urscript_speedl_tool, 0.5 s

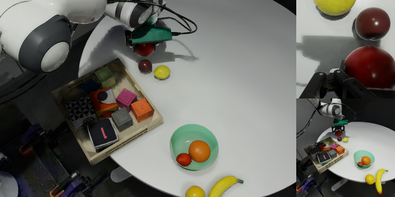R -16 939 739, -3 100 -3, -99 -4 -14, 75. Camera 986, 0 87 49, 100 0 0

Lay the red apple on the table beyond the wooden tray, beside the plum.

speedl(in_tool([0.000, 0.000, 0.022, 0.01, -0.01, 0.00]), a=5)
rq_move(153)
